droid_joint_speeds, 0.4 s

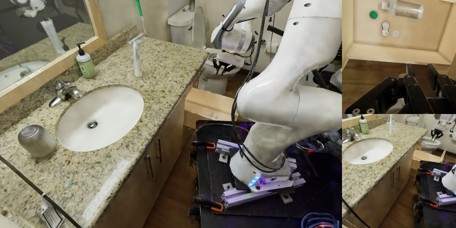R joints -100 27 13 -126 5 160 9, 589 41 -31, 14 13 -98, 22 96 16, 26. Camera -356 276 608, 68 4 -73, 6 -100 0

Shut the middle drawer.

[-0.06, 0.04, -0.03, 0.01, 0.11, -0.05, -0.14, 0.71]
